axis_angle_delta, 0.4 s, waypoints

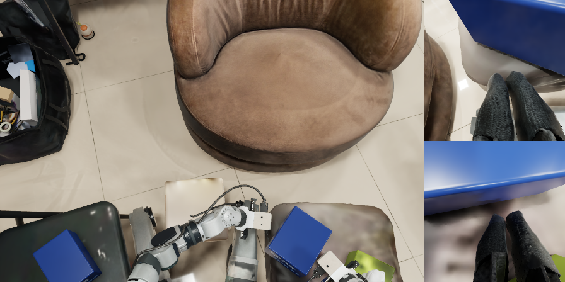R 156 -355 482, 55 25 -80, 65 -72 23, 0. L 265 -193 477, 5 -78 -63, -98 10 -20, 0. Camera 64 -18 1524, 40 0 -92, 2 -100 1

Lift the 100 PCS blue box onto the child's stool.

right position: 0.1 0.4 -0.1; rotation: 0.82 -0.27 0.51 0.8
left position: 0.2 0.1 0.1; rotation: -0.46 0.62 0.63 1.0
